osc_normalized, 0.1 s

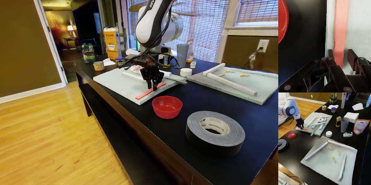R 629 85 50, 0 -5 -100, 100 6 0, 30. Camera 180 503 337, 71 -53 -46, -62 -78 -6

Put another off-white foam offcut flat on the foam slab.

[-0.005, -0.038, 0.104, 0.001, -0.004, 0.002, 0.32]
